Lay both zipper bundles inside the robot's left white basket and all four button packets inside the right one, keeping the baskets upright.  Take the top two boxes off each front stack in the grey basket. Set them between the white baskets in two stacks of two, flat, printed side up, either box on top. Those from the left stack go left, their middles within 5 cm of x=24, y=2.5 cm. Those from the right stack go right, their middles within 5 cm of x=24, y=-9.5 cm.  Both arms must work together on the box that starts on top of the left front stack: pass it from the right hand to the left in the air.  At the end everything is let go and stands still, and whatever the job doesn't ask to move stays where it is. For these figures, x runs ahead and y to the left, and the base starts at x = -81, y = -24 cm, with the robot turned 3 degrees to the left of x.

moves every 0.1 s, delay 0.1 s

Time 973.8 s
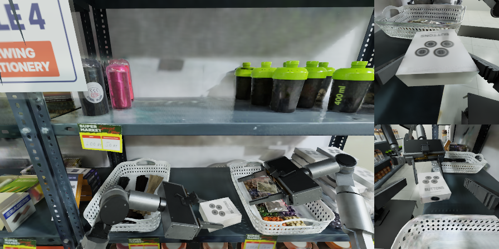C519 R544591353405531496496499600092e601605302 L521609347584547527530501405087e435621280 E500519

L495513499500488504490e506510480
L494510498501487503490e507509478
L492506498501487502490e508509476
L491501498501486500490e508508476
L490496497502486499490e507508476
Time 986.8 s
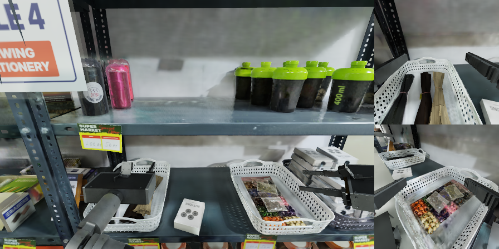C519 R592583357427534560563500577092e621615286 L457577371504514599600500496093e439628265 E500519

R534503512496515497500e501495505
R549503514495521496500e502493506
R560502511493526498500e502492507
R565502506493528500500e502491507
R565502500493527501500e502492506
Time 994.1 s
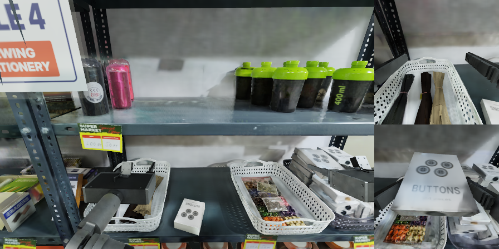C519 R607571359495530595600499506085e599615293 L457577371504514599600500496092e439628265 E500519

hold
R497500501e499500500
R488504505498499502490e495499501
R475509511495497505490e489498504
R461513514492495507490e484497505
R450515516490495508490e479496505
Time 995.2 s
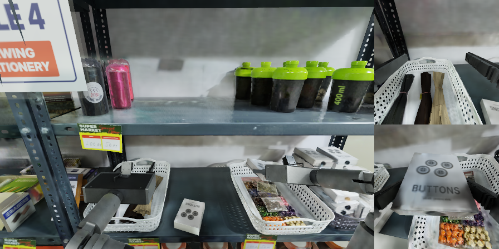C519 R564586369479554582597520512085e581612296 L457577371504514599600500496092e439628265 E500519

R425522495489501497490e466490500
R429521491492503495490e467489499
R436518488496505494490e469490497
R444515486499506492490e470490496
R451510486502507491490e472489495
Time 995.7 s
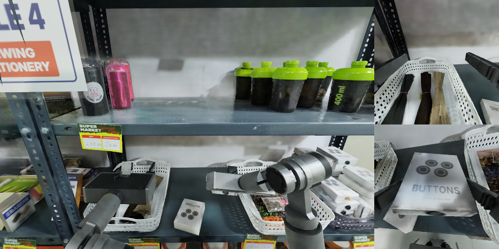C519 R526598365489567573599514502085e564607295 L457577371504514599600500496092e439628265 E500519

R458506486505507492490e474490495
R465502488508507493490e478491494
R472498490510507494490e481492494
R478495491510505495490e484493495
R483494493509504496490e487494496
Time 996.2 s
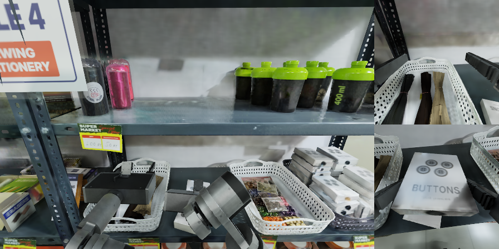C519 R507600359508558581599502489085e551602292 L457577371504514599600500496092e439628265 E500519

R488495495507503497490e490495497
R493497497504502499490e494497498
R497498499e498499499
hold
hold
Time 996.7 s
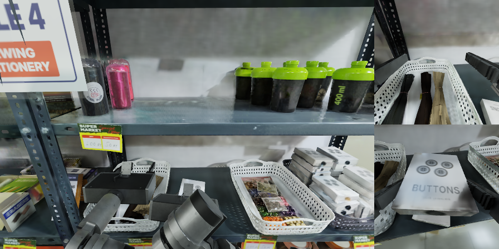C519 R502599357513550585599500485085e548601290 L457577371504514599600500496092e439628265 E500519

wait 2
R500508501e501508494
R499527501e501526477
R500541499e501536464
R501535497e501528469
R501516498e501512486
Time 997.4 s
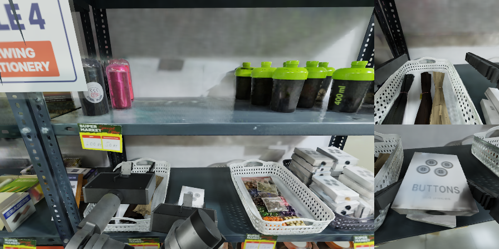C519 R502610357513550586599500485085e548610282 L457577371504514599600500496092e439628265 E500519

R500503500
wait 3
R500501500
R500503500
R501504500
R501504500
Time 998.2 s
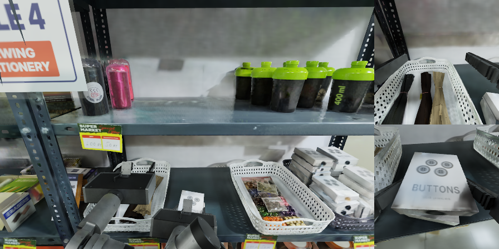C519 R502613357513550586599500485085e548613278 L457577371504514599600500496092e439628265 E500519

R500503500
R500503500
R500504500
R500504500500499500490
R500504499e504500504
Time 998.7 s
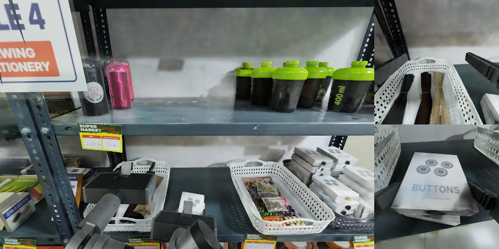C519 R502615357513550586599500486085e549614278 L457577371504514599600500496092e439628265 E500519

R500503500e503498505
R500502501
R500503500
R500504500
R500504500
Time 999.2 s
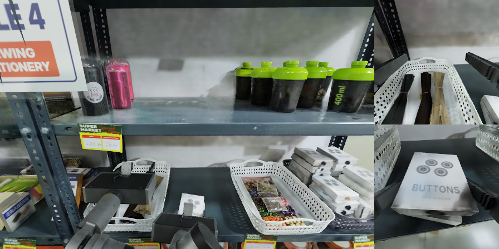C519 R502616357512550586599500486085e550614279 L457577371504514599600500496092e439628265 E500519

R500503500
R500503499
R500504499
R500505500
R500500500
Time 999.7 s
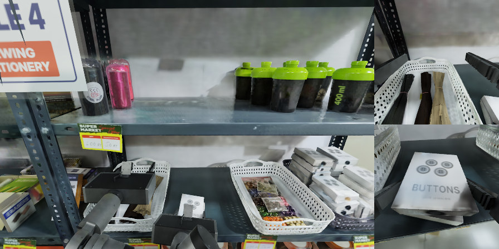C519 R502617357512549586599500486085e551615279 L457577371504514599600500496092e439628265 E500519

R500500500
hold
hold
R500501500500500500514
R500501500500500500508
R500501500500500500505
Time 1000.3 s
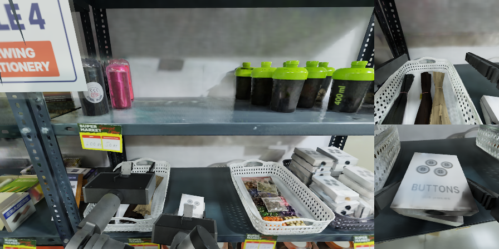C519 R502617357512549586599500486090e551615279 L457577371504514599600500496092e439628265 E500519

hold
hold
hold
R500478495502499499500
R501457491505499499500
R510454501507497500500
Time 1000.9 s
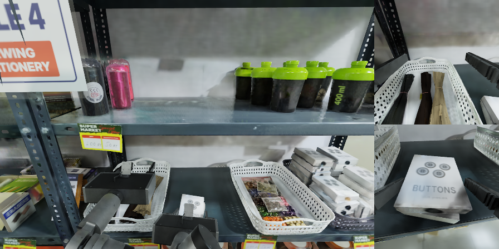C519 R503613356512548587599499487092e551614280 L457577371504514599600500496092e439628265 E500519

R520459512507494499500
R532465510506495500500
R538470505505496500500
R541473502504497500500
R542474500503498500500e518506504
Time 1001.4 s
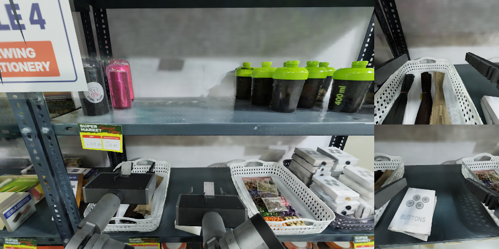C519 R517592359504538593600499495092e560613287 L457577371504514599600500496092e439628265 E500519

R542474499503499500500e516505502
R542475498503499501500
R543475499503498500500
R543475499504498500500
R542474499504498500500e515497507
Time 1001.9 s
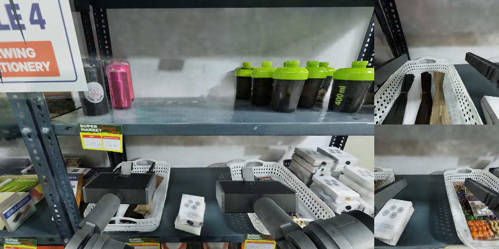C519 R540578358501532595600499499092e570614292 L457577371504514599600500496092e439628265 E500519

R542474499503498500500e511495507
R523486499
R505497500
hold
hold
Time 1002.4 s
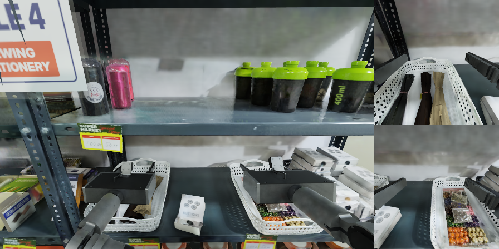C519 R554570358499528596600499501092e575612295 L457577371504514599600500496092e439628265 E500519

R504501503e502500500
R517506510497501498500e508500502
R534512518493503497500e515498504
R550516523490504496500e522498506
R564519525489504496500e529497506
R575520523489504498500e535498504
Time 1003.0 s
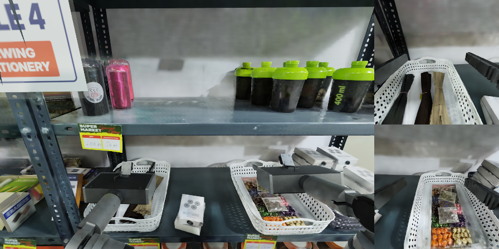C519 R570576366505539592600494498092e583612296 L457577371504514599600500496092e439628265 E500519

R584519519489504499500e539496504
R589516513490502500500e541494502
R590512506493501502500e543493500
R588507498496500504500e543492497
R583501492499499504500e541491495
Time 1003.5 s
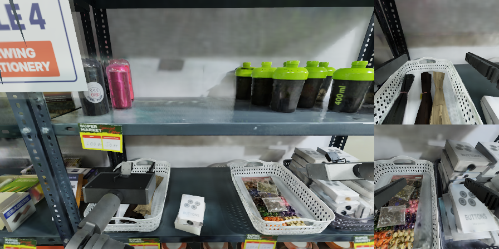C519 R617585373507555583600493496092e604609297 L457577371504514599600500496092e439628265 E500519

R575495488502499504500e538491494
R565492486504500504500e534491493
R552491486505500503500e527493492
R538492487504499501500e520494494
R522495492503500501500e512496496
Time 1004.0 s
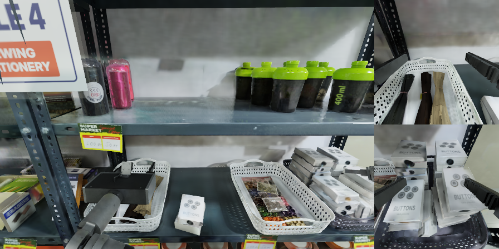C519 R652582367502551586600499498092e621605294 L457577371504514599600500496092e439628265 E500519

R508497497e504499498
hold
hold
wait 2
R501501501
R502502503
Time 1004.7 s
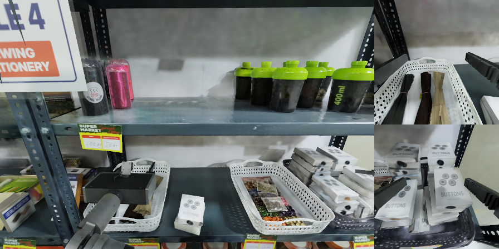C519 R656581365502549587600500497092e624605293 L457577371504514599600500496092e439628265 E500519

R503501503
R503501502
R502501502
R502501502e506502495
R502501502500499500500e507502494
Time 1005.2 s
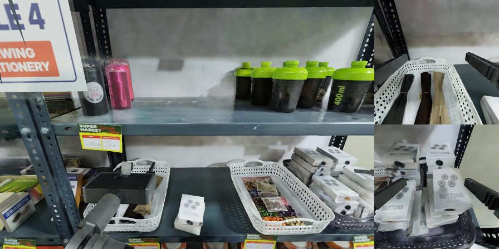C519 R657582367502549587600500498092e624605293 L457577371504514599600500496092e439628265 E500519

R503502502
R502501503
R501501502
R502501502
R503501503
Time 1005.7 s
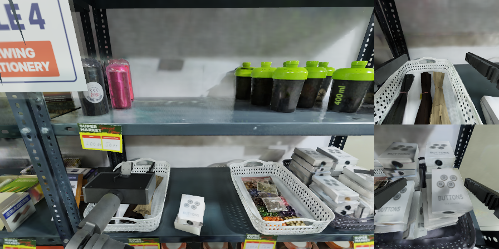C519 R657583368501549587600500499092e626606291 L457577371504514599600500496092e439628265 E500519

R502501503
R502502502e504503495
R502501502e505503494
R502501502
R502501502501499500500
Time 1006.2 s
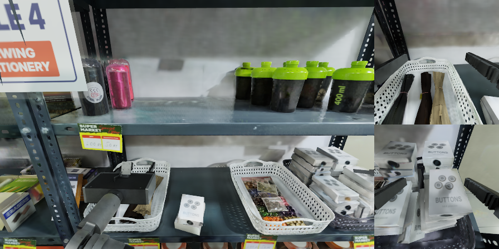C519 R659584369501549587600500499092e627606290 L457577371504514599600500496092e439628265 E500519

R502502502
R503502503
R502501502
R502501502
R502501503
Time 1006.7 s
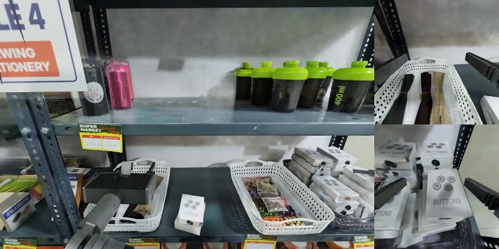C519 R660585371500549587600500500092e627606290 L457577371504514599600500496092e439628265 E500519

R502501502
R502501502
R502501502
R502501502
R503501503
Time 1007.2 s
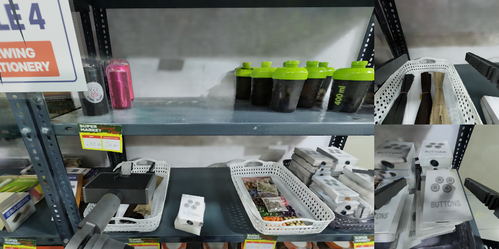C519 R661585372500549587600500500092e628607290 L457577371504514599600500496092e439628265 E500519

R503501503e504501495
R502502502e505502495
R502502502
R502501502
R502502502
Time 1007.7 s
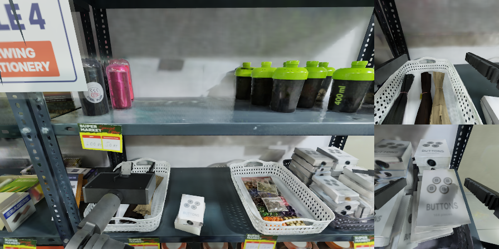C519 R662586373500549587600500500092e629607289 L457577371504514599600500496092e439628265 E500519

R502502502
R502502502500499499500
R502502502
R501502501
R500503500
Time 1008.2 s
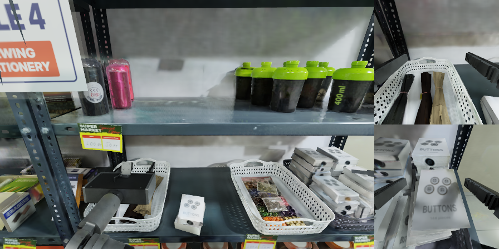C519 R663587374500549587600499500092e629607288 L457577371504514599600500496092e439628265 E500519

R500504500
R500504501
R500503501
R500503500
R500503500
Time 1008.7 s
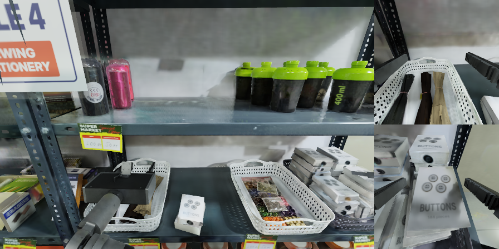C519 R664589374501549587600499500092e629608287 L457577371504514599600500496092e439628265 E500519

R500503501
R500504501
R500503500
R500503500
R500503500
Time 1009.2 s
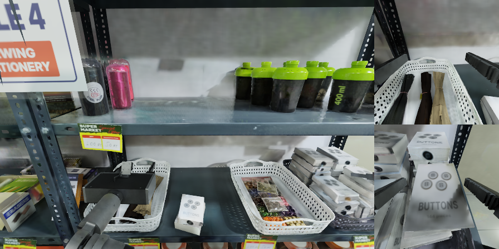C519 R664591374501549587600499500092e628609287 L457577371504514599600500496092e439628265 E500519

R500504500
R500504501
R500503501499500500500
R500503500
R500503500
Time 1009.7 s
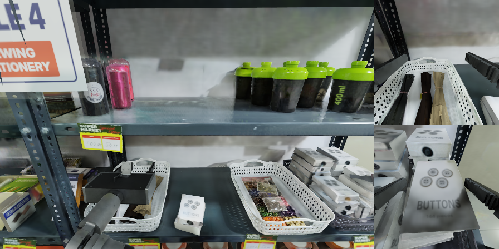C519 R663593375500549587600499500092e627610286 L457577371504514599600500496092e439628265 E500519

R500503501
R500504501
R500503500
hold
hold
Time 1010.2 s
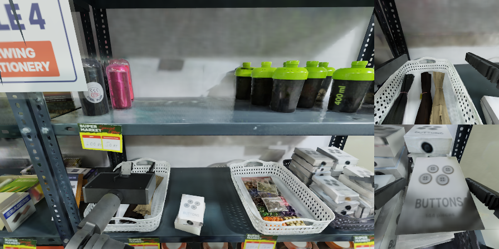C519 R664595375500550587600499500092e627611285 L457577371504514599600500496092e439628265 E500519

hold
hold
R500500500500500500460
R500500500500500500460
R500500500500500500460
R500500500500500500460
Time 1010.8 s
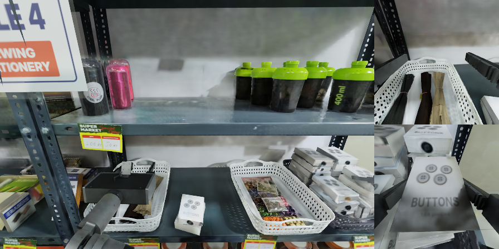C519 R664595375500549587600499500072e627611285 L457577371504514599600500496092e439628265 E500519

R500500500500500500460
R500500500500500500460
R490483494501500500490
R479466488503500500490
R482474491503500500490
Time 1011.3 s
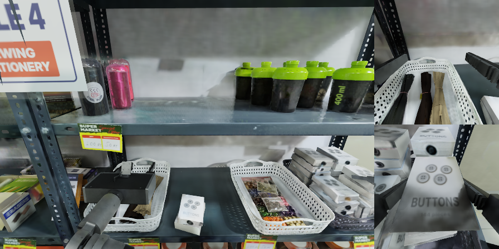C519 R661591373500549587600499500072e627611286 L457577371504514599600500496092e439628265 E500519

R488489494502500500490
R489493494502500500490
R489493495503500500490
R489493495
R489493495502500501490
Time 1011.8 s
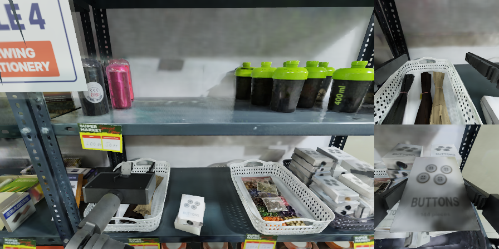C519 R654584369500545589600499500072e625611288 L457577371504514599600500496092e439628265 E500519

R489493495
R493496496501500500490
R493495496502500500490
R490493495503500500490
R489493495
